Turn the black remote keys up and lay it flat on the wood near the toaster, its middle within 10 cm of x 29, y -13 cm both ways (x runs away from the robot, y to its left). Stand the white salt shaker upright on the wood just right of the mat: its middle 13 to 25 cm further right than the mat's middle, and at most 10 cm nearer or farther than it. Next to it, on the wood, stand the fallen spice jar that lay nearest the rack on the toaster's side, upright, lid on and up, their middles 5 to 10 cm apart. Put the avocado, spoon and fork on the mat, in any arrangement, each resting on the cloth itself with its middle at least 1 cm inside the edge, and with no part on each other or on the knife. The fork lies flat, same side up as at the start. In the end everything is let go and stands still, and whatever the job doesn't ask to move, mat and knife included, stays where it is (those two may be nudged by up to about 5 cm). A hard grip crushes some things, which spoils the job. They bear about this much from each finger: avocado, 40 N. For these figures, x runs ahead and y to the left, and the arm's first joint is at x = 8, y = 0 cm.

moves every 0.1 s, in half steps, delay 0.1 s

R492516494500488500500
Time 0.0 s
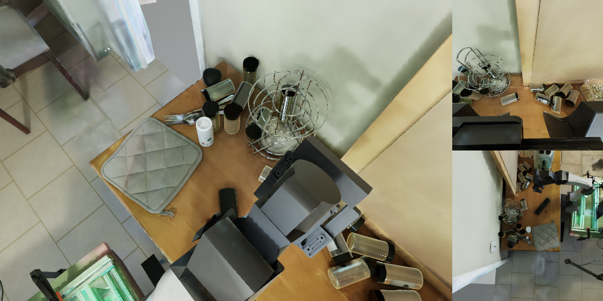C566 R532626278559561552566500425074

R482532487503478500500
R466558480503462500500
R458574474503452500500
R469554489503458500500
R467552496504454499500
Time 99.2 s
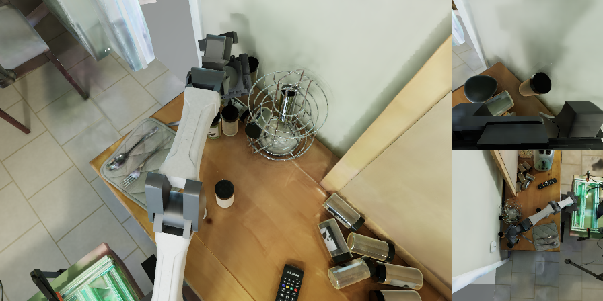C566 R513672371534568565592462492050

R494504491496498507500
R497502492
R497500494
hold
hold
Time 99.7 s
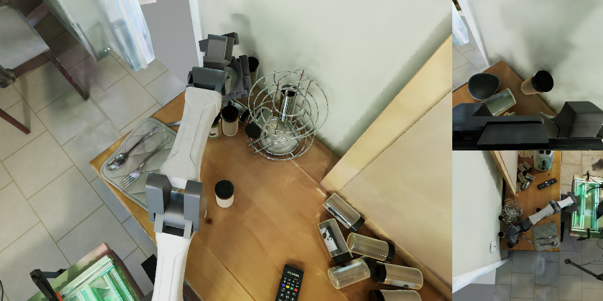C566 R512672370531571564593465494050

hold
R503500503
R503500503
R504500504
R503500503
R503500503
R501500504
R501500504
R501500504
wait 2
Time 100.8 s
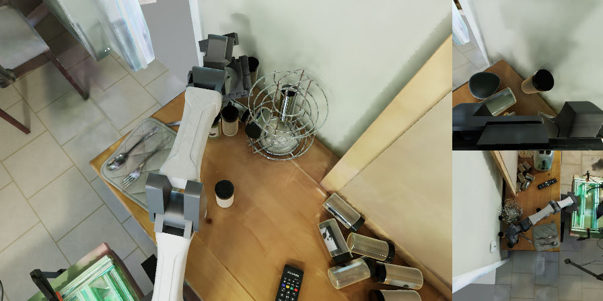C566 R512673370530571563594465494050

hold
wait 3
R501496501501500499484
R503494503501500499484
R503490503501500496478
R503486503503500494492
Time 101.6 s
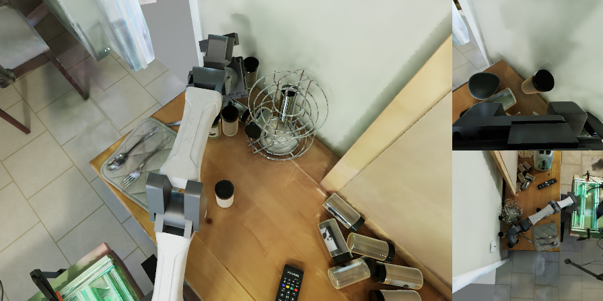C566 R512673370530571563594465494027

R501476501506500492479
R500470500507500490500
R496458493506502486487
R492430489509502480500
R486420486504504473500
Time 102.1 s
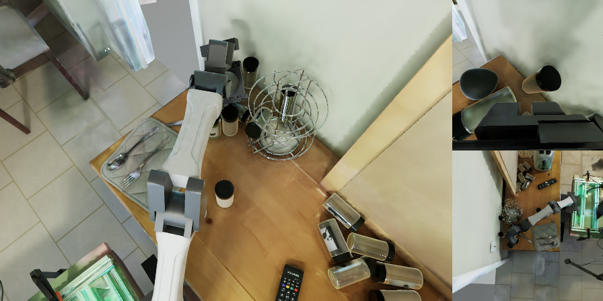C566 R513677369532572562593463494000

R479422487500504466500
R476430490497506463500
R479438484495508460500
R486442480490510459500
R493448476487512459500
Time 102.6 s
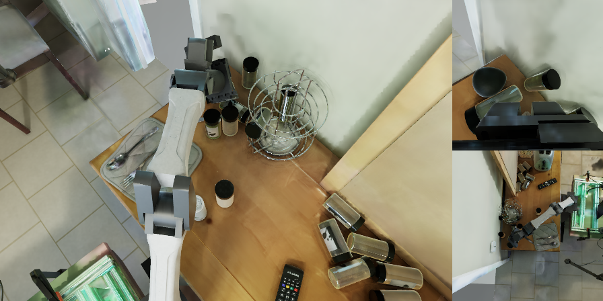C566 R508673369545568558585448495000

R494456475485512459500
R494468477483512457500
R492484475479512459500
R487490473476512459500
R486488474479512465500
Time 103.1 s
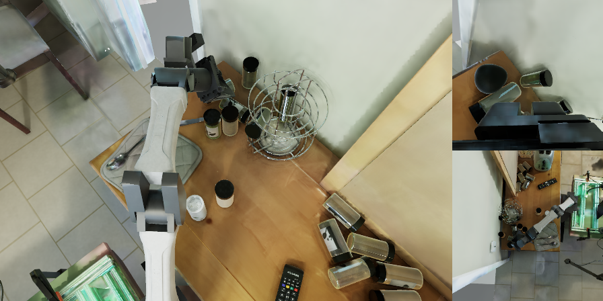C566 R505669367562560550571430496000

R489482474483510469500
R492476477489508474500
R494476477492506477500
R492482477490506479500
R489488480492504483500
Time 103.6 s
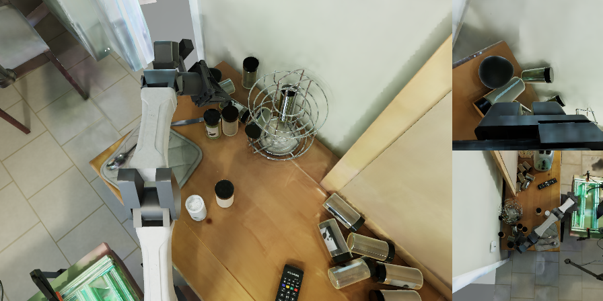C566 R502669365572555543561421499000

R489480486496504487500
R490482490497502489500
R494482491499502493500
R496484493499500493500
R494486494
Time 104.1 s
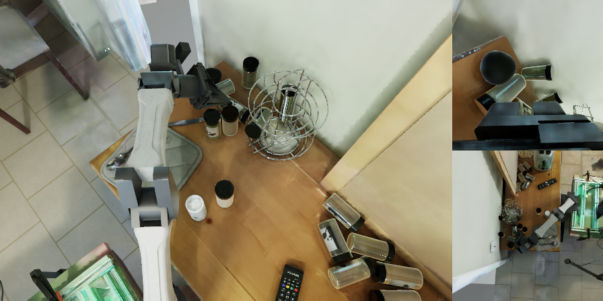C566 R501669363575552540557418501000

R494484494
R494478497
R496476499
R497480500
R499480499
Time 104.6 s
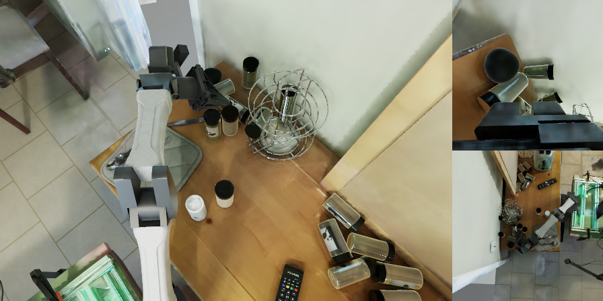C566 R501670362576551539554416503000

R501480499
R500482500
R500486500
R501494501
hold
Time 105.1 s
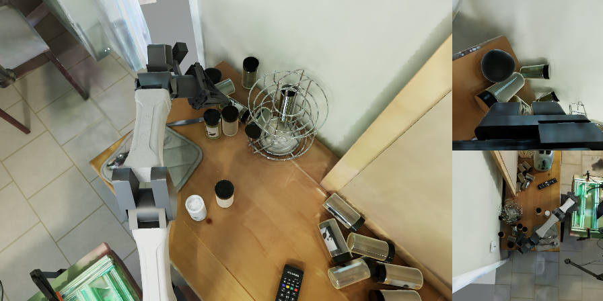C566 R501667362577550540554416502000

R500504500
R500504500
R500504500
R500504500
R500504500
R500504500
R500504500
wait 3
R497508497
R496512496
R493518493
R489520491
R489516494
